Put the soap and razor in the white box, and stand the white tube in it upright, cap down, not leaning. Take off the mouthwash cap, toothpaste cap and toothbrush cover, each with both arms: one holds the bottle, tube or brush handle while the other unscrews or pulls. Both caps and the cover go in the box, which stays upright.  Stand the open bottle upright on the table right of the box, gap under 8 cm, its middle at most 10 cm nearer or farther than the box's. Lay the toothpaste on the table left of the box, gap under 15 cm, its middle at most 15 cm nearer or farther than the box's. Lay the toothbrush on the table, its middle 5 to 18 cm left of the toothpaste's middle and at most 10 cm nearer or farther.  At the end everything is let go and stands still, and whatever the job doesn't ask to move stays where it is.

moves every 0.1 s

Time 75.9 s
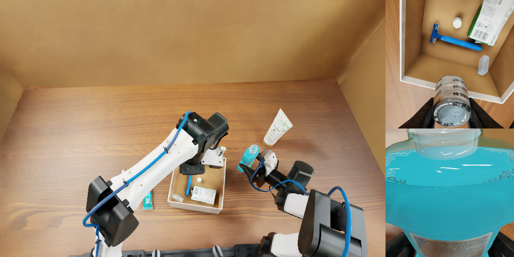C561 R551691326436529571574500567065 L496673310485599503504503400031

R494529482495496507490 L485544475488528512490
R494530488495496505490 L483549483491519508490
R495520493498496503490 L484550489494511505490
R497512495501497501490 L484548492496508503490
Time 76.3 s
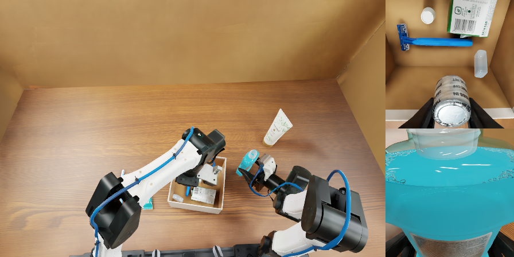C561 R551695324435527571573500568065 L493688306479598499487496401031

R497509495500497502490 L486549493496505503490
R496512493497497503490 L485552493495503505490
R496513492495497503490 L492542495497503503490
R497512493495498503490 L496536497498503502490
